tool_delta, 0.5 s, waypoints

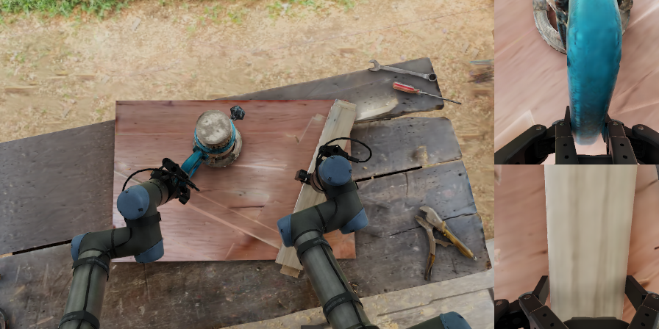R 220 1413 181, 0 100 0, 94 0 -34, 88. L -201 1384 191, 25 92 31, 76 1 -65, 31. Camera 1457, 0 98 17, 100 0 0

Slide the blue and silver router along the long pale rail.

R499500507500500500500 L500500500500500500489
